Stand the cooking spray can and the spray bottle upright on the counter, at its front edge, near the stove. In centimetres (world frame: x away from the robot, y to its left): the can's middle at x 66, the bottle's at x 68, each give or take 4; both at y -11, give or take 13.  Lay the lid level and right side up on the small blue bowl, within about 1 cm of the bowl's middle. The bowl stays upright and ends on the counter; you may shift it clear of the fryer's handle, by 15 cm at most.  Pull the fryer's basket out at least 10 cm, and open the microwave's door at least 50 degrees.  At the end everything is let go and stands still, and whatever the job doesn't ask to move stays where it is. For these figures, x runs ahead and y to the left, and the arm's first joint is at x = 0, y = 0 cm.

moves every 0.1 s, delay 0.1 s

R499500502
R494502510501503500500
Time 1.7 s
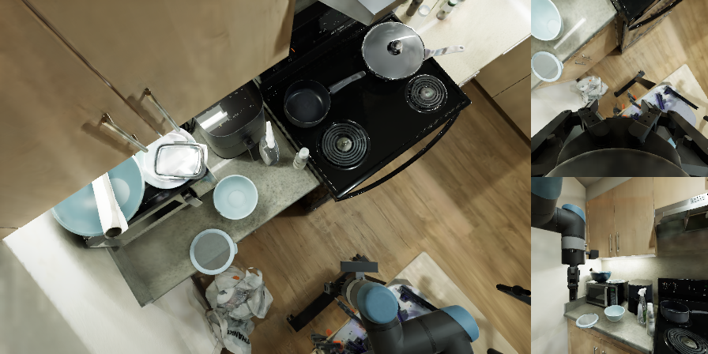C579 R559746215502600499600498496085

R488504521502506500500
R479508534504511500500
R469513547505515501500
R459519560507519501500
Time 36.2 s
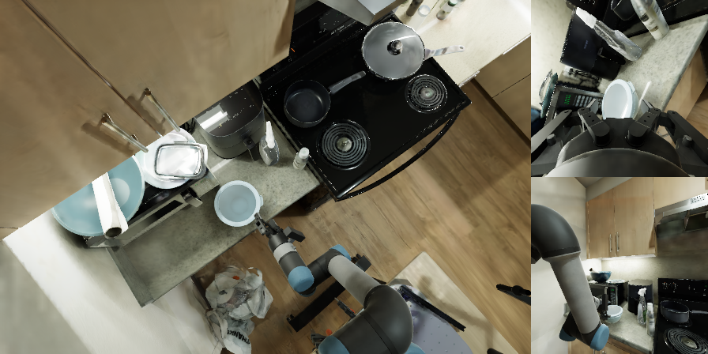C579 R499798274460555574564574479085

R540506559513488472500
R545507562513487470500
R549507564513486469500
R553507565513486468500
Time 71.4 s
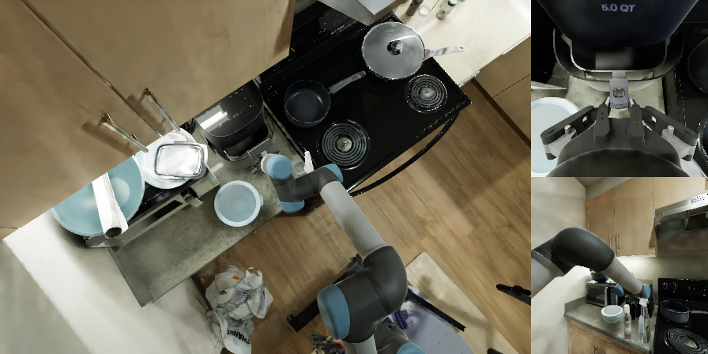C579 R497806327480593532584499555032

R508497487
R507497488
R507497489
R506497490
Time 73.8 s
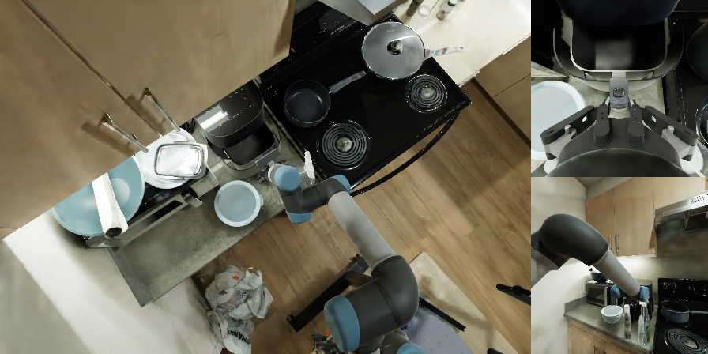C579 R502806319480593531584499555032

R500496498
R500497498
R499497498
R499496499
R499496499500500501528
R499496499500500501528
R499497499500500501528
R499497499500500501528
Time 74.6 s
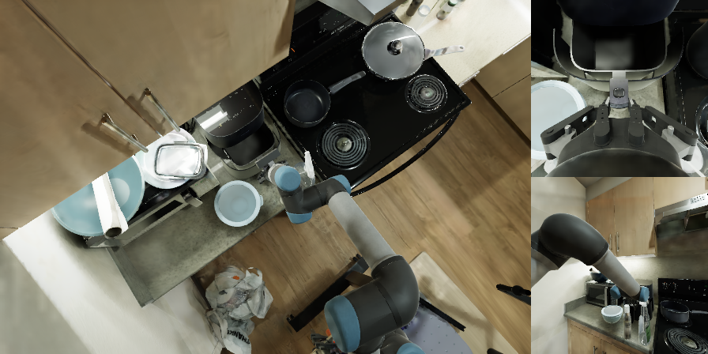C579 R502806319480593531584500555040

R499496499500500501526
R500496499500500501512
R500497499
R500497499
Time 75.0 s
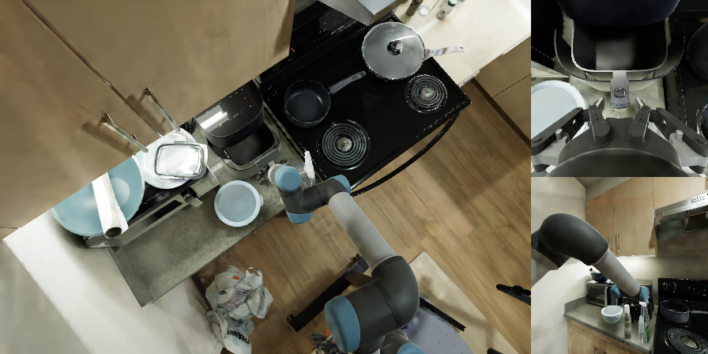C579 R502806319479593531584500555060

R501498500
hold
hold
hold
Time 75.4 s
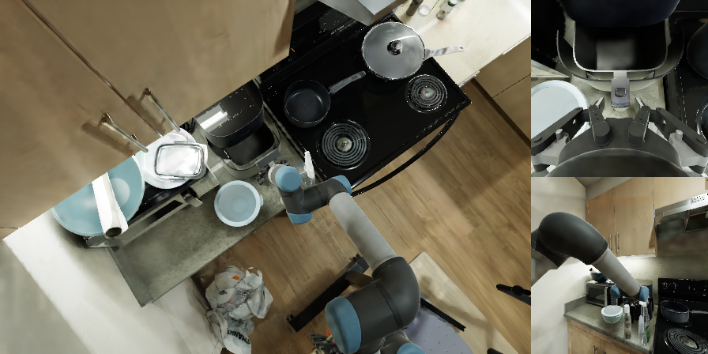C579 R502805319479593531584501555060

hold
R502491497
R503482493
R506464480
R507448467
R507438454
R505433444
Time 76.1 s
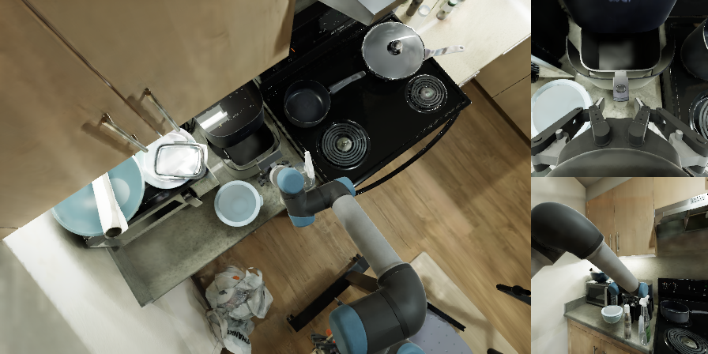C579 R504794312479592532584501555060

R503448453
R502465466
R501481479
R500492489
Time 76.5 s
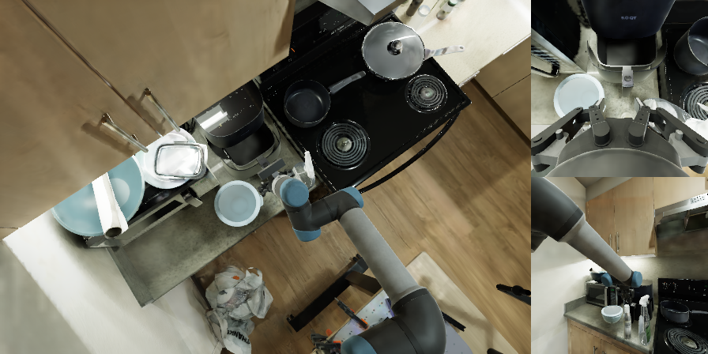C579 R505784304479592532584501555060

R499497494
R499500497
hold
hold
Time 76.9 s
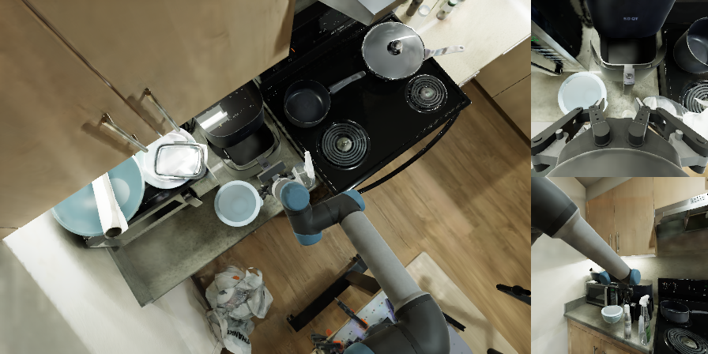C579 R504782302479593531584500555060

R500502501
R500502502
R500502502
R500502502
R500501501
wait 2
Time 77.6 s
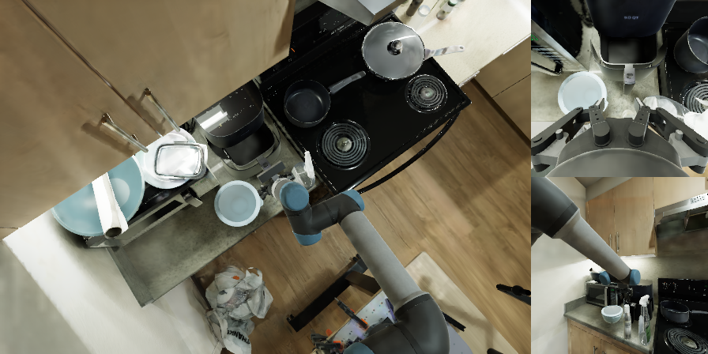C579 R504783302479593531584500555060

hold
R485498500502500500500
R445494497506500501500
R390488486512500503500
R397489486511500503500
R355484467514500507500
R387488470511500506500
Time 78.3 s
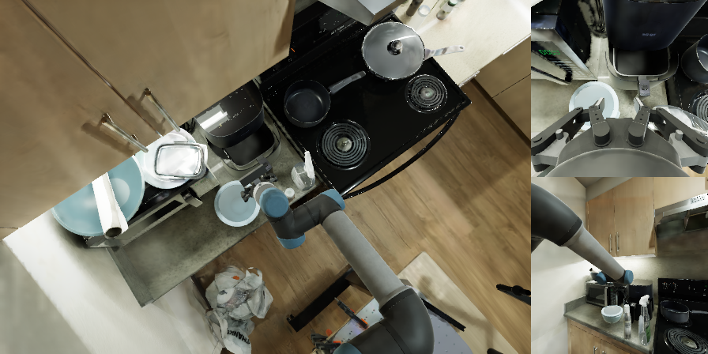C579 R482781300477589539584497555060

R359485450513501510500
R392488458510501508500
R380487444510501510500
R396488446508500509500
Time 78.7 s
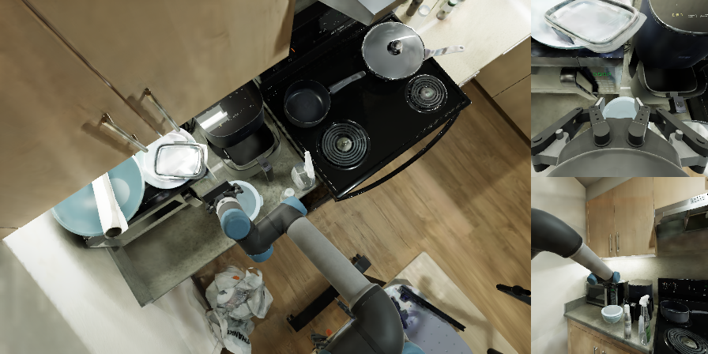C579 R453777291472583548584498554060

R422491456506500507500
R449494469504500505500
R472497482502500503500
R486499490
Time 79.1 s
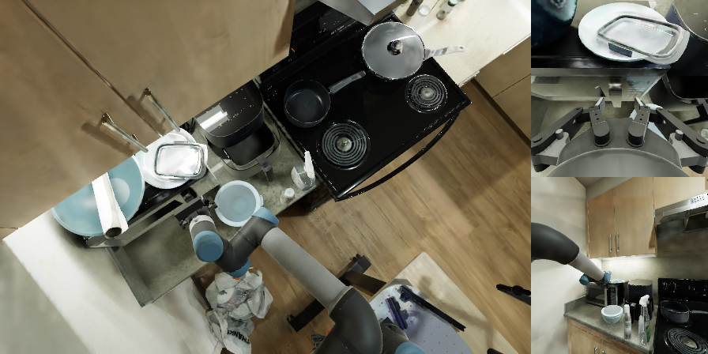C579 R435775282467579552584500554060

R494500495
R497500497
R499500498
hold
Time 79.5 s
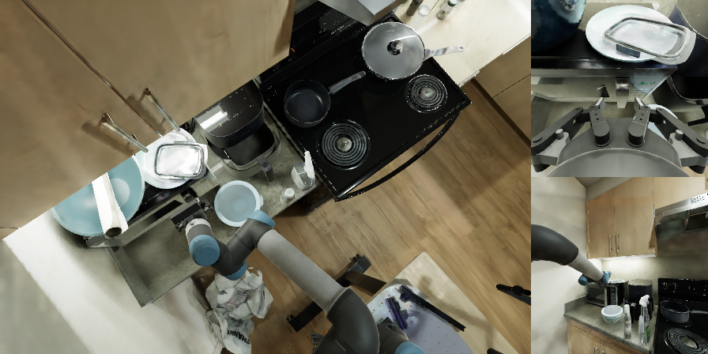C579 R433775280467579552584500554060

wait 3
R500504503
R499507505
R499510507
R498511508
